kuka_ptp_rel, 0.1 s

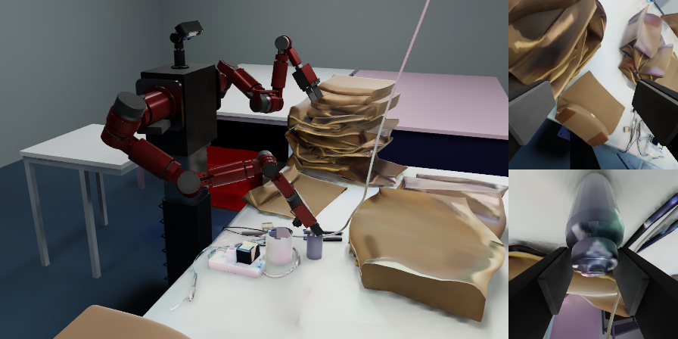R joints 150 -94 55 47 28 -65 0, 630 -267 111, 52 28 -81, -48 88 0, 39. L joints -151 -114 94 -114 30 141 -27, 463 400 419, 55 -1 -84, 49 -81 33, 78. Camera 936 -1742 866, -32 88 -34, 94 34 0

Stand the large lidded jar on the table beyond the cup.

R: PTP_REL {A1 -0.03, A2 -0.01, A3 -0.01, A4 -0.01, A5 -0.01, A6 0.06, A7 -0.01}
R: GRIP(48.1)
